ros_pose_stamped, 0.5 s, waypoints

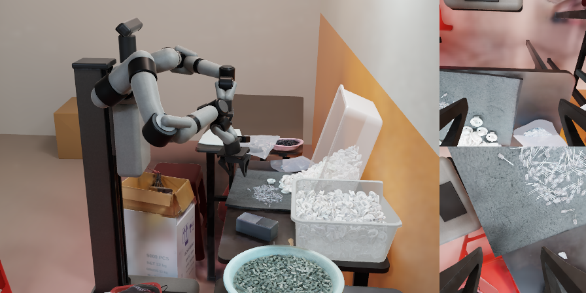R 377 -83 118, 18 13 -97, 92 -37 12, 55. L 307 185 182, -3 1 -100, -2 100 1, 89. Camera 471 -1757 830, -9 94 -34, 100 9 0
right_pose: {position: {x: 0.3775, y: -0.0826, z: 0.1183}, orientation: {x: -0.819, y: -0.562, z: -0.112, w: 0.005}}
right_gripper: {position: 0.0551}
left_pose: {position: {x: 0.3066, y: 0.1850, z: 0.1825}, orientation: {x: 0.009, y: -1.000, z: -0.003, w: 0.013}}
left_gripper: {position: 0.0890}

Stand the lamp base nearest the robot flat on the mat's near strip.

right_pose: {position: {x: 0.4863, y: 0.0743, z: 0.0545}, orientation: {x: -0.908, y: -0.331, z: -0.244, w: 0.084}}
right_gripper: {position: 0.0466}
